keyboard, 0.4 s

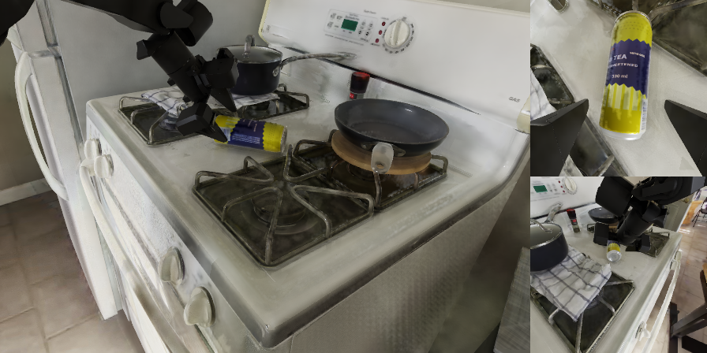R -62 285 645, 56 81 18, -13 30 -94, 86. Camera 337, 3 54 84, 100 -5 0

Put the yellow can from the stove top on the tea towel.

> d13 f19 w2
